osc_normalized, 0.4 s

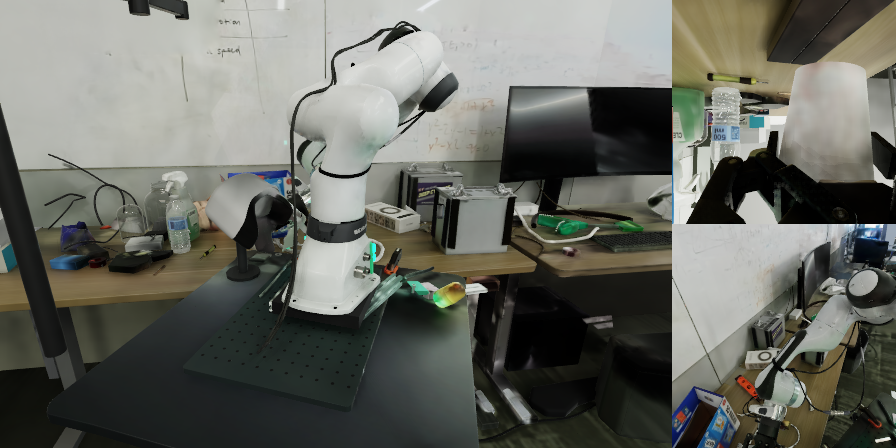R 294 365 116, -51 75 -42, -83 -56 2, 80. Camera -705 -222 525, 90 29 -33, 31 -95 0

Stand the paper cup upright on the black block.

[-0.004, 0.001, -0.122, 0.007, -0.003, 0.004, -0.82]
